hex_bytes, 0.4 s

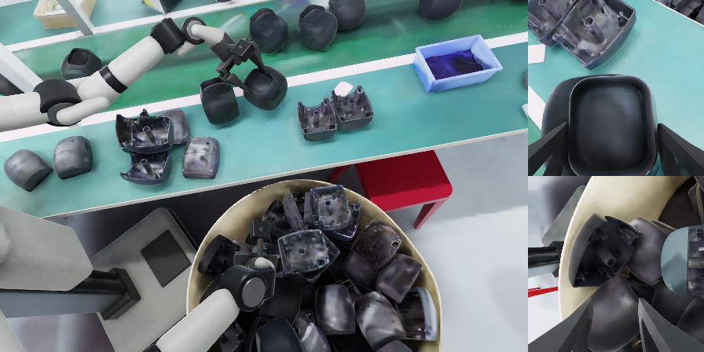R -124 743 85, -46 84 29, 88 48 2, 36. L -84 607 547, 60 74 -31, -63 21 -75, 69. Camera 752, -9 92 39, 100 10 0

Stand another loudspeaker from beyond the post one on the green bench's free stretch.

8008008008008008009877728488AE7F68197F3B2E
